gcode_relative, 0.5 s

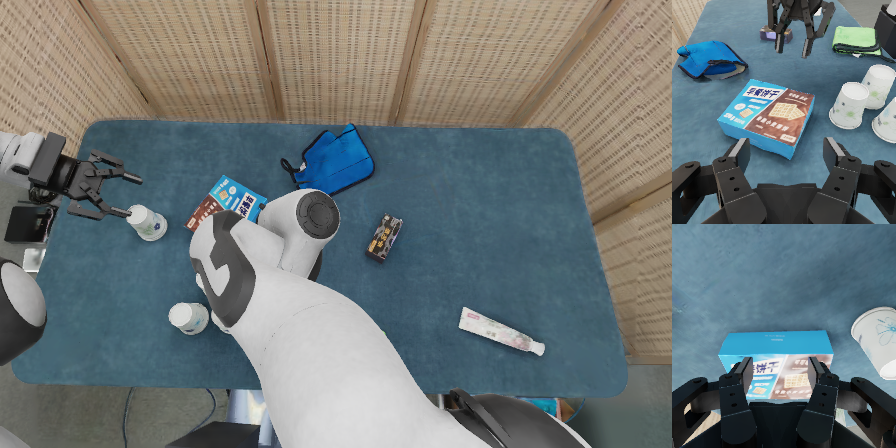R 518 171 118, 22 44 -87, -89 45 0, 50. L 547 440 172, -3 -80 -59, -100 6 -2, 66. Camera 251 -3 873, 36 1 -93, 8 -100 2

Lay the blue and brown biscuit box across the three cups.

T1 G91 G1 X0.0 Y0.0 Z0.0 A0.0 B0.0 C0.0 S50.2
T2 G91 G1 X49.3 Y-21.0 Z-6.2 A8.8 B-1.0 C-8.8 S49.9
